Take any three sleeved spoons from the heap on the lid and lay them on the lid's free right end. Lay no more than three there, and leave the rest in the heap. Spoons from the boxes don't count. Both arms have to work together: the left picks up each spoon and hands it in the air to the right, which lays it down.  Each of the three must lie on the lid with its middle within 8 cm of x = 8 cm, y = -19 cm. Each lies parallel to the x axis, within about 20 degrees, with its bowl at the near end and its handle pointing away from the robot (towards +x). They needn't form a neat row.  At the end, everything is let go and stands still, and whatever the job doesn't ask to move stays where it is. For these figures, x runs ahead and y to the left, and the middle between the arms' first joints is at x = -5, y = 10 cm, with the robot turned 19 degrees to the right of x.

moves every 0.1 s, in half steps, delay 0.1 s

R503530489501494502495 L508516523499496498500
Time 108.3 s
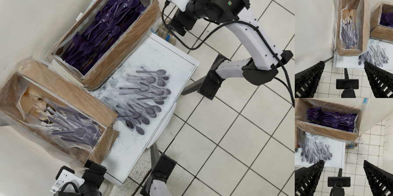C588 R513696327460589520547501588094 L437695190460589522546498589094

R508560477499490504495 L519532547498494494500
R515600456500480506488 L533556582498488492489
R512606445503472518491 L538564599498480494489
R504612441505466524487 L538568606501472496486
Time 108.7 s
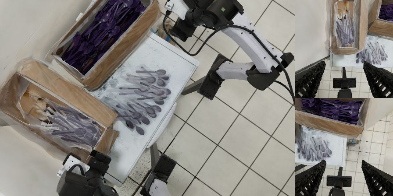C588 R517711323463592515545503589083 L442703200467592521549498587087

R494614441506464527491 L534564605501464498492
R487614446506462527487 L528568606501460498488
R485614446506462529491 L525578611501460496492
R483596453508464527490 L526584613500460494488
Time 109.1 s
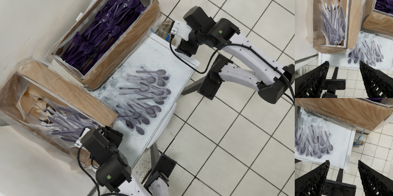C588 R522736313458590507531507595066 L452715219471594516544498590071

R480582460508468527494 L528582615500460494492
R477552471507474525494 L531580616500462494489
R478534479506478523500 L533580617500464494492
R476506488506484521500 L530572622503464495488
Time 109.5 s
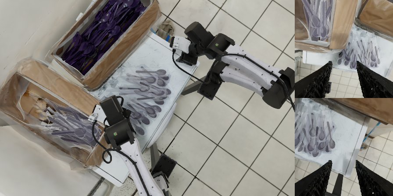C588 R523753306453588502519508598057 L460731238476597508533500595057

R477494492505488517500 L529566627505466496492
R481486493504490513500 L534566628503468495489
R485488492501492510500 L537570625502470493492
R489490491500492508500 L540574622500470492488
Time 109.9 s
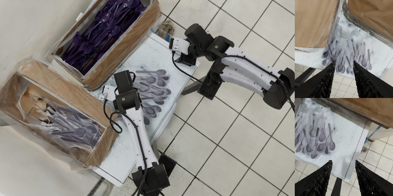C588 R522754306449586502516507598056 L466745258480598504522500598042

R491492490500492508500 L546578618499470490492
R493492491500494506500 L551578615496472487489
R496496493499496504500 L555580607494474485493
R498500494 L552578573489476484492
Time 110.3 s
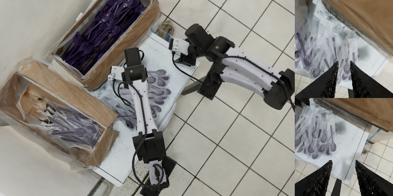C588 R521752305446584501513507599056 L472758282482598507511495599028

L547580541485480483500
L533570499482484486500
L522560483483488490500
L517538470483492492500
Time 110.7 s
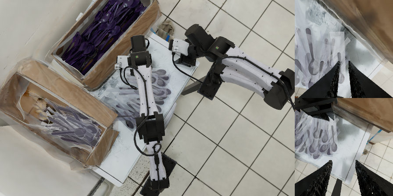C588 R520753305445584500512508599056 L477769295486599506504494600022

L515524473486494494500
L515522473486496494500
L513522473486498494500
L513522473486498494500
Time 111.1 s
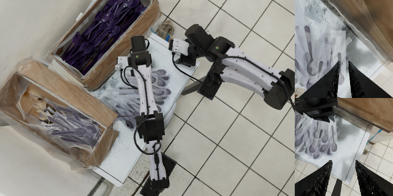C588 R520753305445584500512508599056 L477771294487599506502495600022

L513522473486498494500
L511520474486498496500
L511512478489498497500
L506504486493500498500
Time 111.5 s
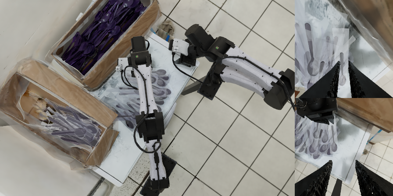C588 R520753305445584500512508599056 L478773292489599502501498600022

L504500493
hold
hold
hold
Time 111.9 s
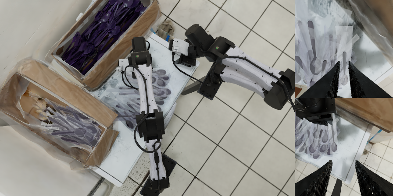C588 R520753305445584500512508599056 L479773291490599499501501600022

hold
L500510500
L504522499
L504532501
L503532512
L500526523509500504500
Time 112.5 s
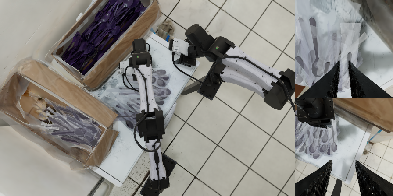C588 R520753305445584500512508599056 L479777288491599495501506600022

L498526523511500503500
L498526521511498503500
L497530518509498502500
L496518522509498504500
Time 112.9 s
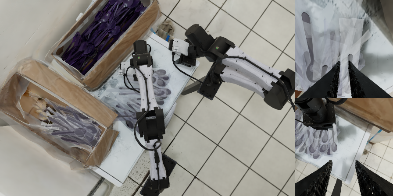C588 R520753305445584500512508599056 L480781288491599495501505600022

L494512523509500504500
L494512523509500504500
L494512523509500504500
L494512523509500504500
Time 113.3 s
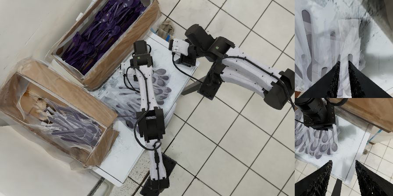C588 R520753305445584500512508599056 L480781288491599495501505600022

L494512523511500503500
L495512520509500502500
L495512518509500502500
L495512518509500502500
L497512518507500502500
L496506509
hold
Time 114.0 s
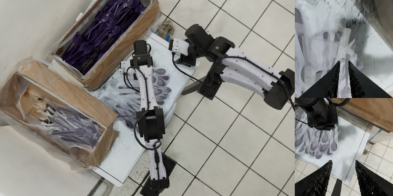C588 R520753305445584500512508599056 L480782291490599500501501600022

hold
hold
hold
hold
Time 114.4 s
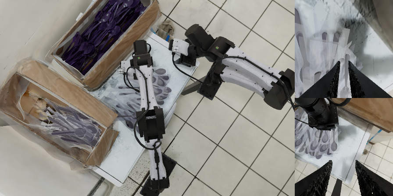C588 R520753305445584500512508599056 L480782291490599500501500600022

L499500496
L500500494
L500500494
L500500492
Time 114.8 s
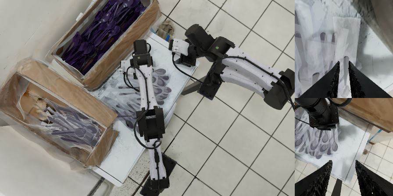C588 R520753305445584500512508599056 L480783292490599500501500600022

L500500492
L500500492498500501479
L500500492498500501479
L500498494498500501492
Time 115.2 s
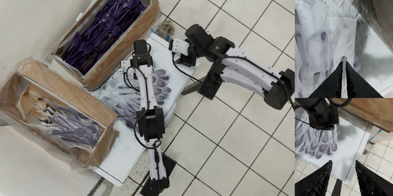C588 R520753305445584500512508599056 L480783291490599500501500600009

L501498496500500500492
L499498496500500500492
L499484496
L499470496
R494506477498498501500 L501442496
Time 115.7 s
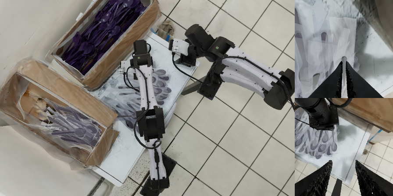C588 R520753305445584500512508599056 L480783291490599500501501600010

R485512452 L501416496
R476516430494500502500 L509398489499506498492
R473516427492506502500 L516388489505510496492
R467518434491514505500 L522400483505514496492
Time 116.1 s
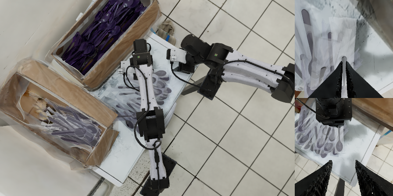C588 R519755294446584494503509600056 L480779289490599495501505600010

R465518441491518505500 L527402484509518495492
R460522470493520506500 L522414496513516494492
R457526493495522505500 L514430504513512496492
R458530512499522504500 L508440514513508496492
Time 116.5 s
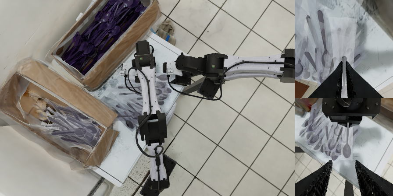C588 R515759283446583490501513599056 L483774284490599493506507600010

R460528511500516506500 L507444519513506496492
R458520508500510508500 L507444519515506496492
R458516508501508510500 L507444519515506496492
R466508505500506508500 L507444519515504496492
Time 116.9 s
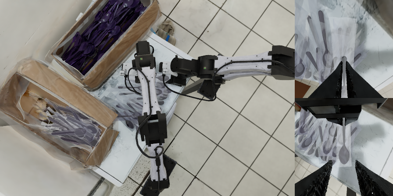C588 R512765283447585492507514599056 L483773284491599494507507599010

R476502505502506508500 L504456515512504497492
R483496505502506506500 L503476510508502498492
R489500505501504504500 L501496504
R493502506
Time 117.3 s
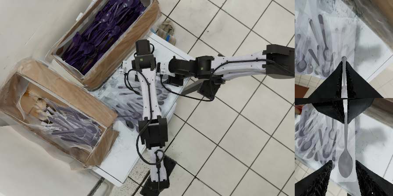C588 R509766283445583493507513599056 L483766286492600500509501600010

R495502505
R498502507
R497502505
R499502504
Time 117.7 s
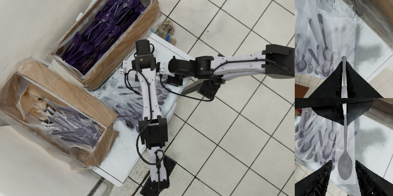C588 R508766283444583493507513599056 L484766286492600500509501600010

hold
hold
hold
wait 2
R500500500500500500460
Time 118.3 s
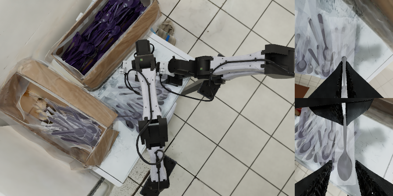C588 R508766284444583493508513599056 L484766286492600500509501600010

R500500500500500500460
R500500500500502500463
R499500498498500501470
R499500498498500501470
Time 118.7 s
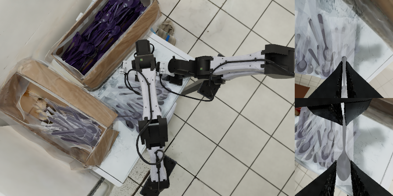C588 R508766284444583494508513599031 L484766286492600500510501600010

R499500498498500501470
L499500502500498500520
L499500502500498500520
L499500502500498500516
hold
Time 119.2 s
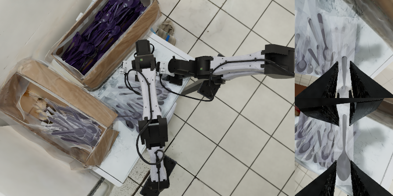C588 R508766284444583494509513599031 L484766286493600500510501600028

hold
hold
R519516509501500498490 L492478492501502504500
R536532519505502496490 L484458482502504508500
R553540549510502491490 L484468442506516523500
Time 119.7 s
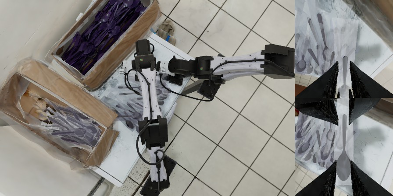C588 R510768285445583495511513599031 L484766286493600500509501600028

R555532572516502491490 L487480408511528539500
R550526583518498491490 L486494392516538550494
R556534574519492486490 L485502417526546557494
R542542540513484488490 L484508436531550560494
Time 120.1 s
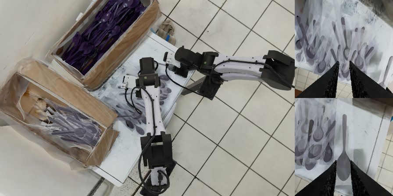C588 R518774299449586507523506597031 L484765266480598500519504598025

R527548513507480490490 L481510439531548560500
R505540496505478496490 L475512457530542556500
R493530496505482503490 L475516472529534550500
R483510499504486507490 L478518502523524537500
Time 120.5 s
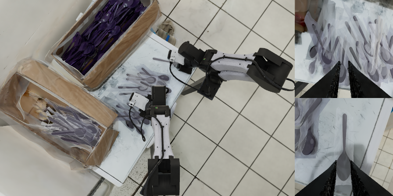C588 R524782302456589508520501598031 L484770249460590514539503592021

R491506496502490506490 L482520516518516526500
R496502493501492502514 L485506527516510518500
R498500492501492502511 L488504518510508514500
R498500492500492500510 L491506507503506512500
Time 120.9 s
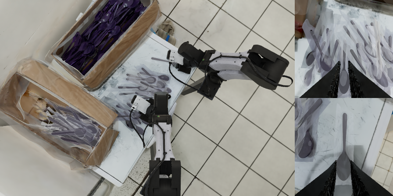C588 R523783303453588509519500598036 L482773250453585525545499589021

R498500492500492500500 L493508498499506511500
R500500492500492500500 L495510495496504509500
R500500494 L493510491494504510500
R501472496 L496510493496504507500
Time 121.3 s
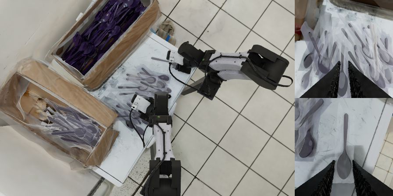C588 R523783303453588508517500599041 L482772251451583527546498589021

R501442498 L496510493495502505500
R474412497493508490500 L497506497
R451398497487518477500
R431418492480534458500
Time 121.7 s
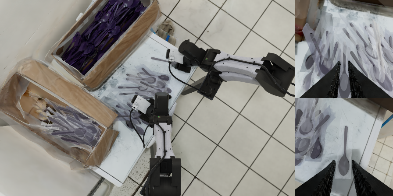C588 R518772303449586508514500599041 L481774250449582526547501588021

R434446494476550442500
R435462498476560436500
R435458504480564437500
R445454505487560446500
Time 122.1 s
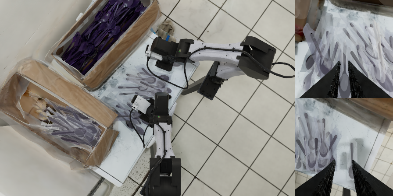C588 R500762300470595500528509596041 L481774250449582526547502588021

R461462503489554447500
R494476500490544451500
R510482499494536456500
R529490498499524465500
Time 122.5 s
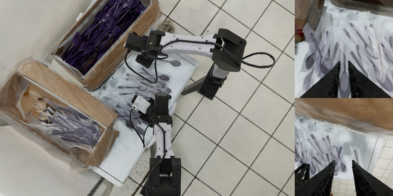C588 R485756301485599497549510587041 L481774250449582526547502588021

R533494499501516473500
R533496499502512479500
R525496501503510482500
R519496503504508484500
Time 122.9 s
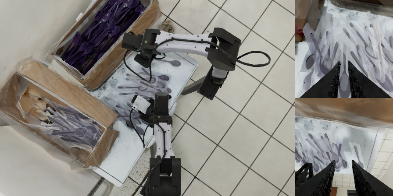C588 R487755300492600495554508584041 L481774250449582526547501588021

R516496504504506486500
R514498504505504488500
R516500504506504490500
R511500503504502493500
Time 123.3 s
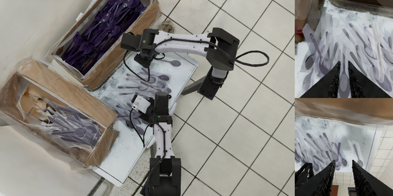C588 R488754300496600496557506582041 L481773250449582526547501588021

R507500502
hold
hold
hold
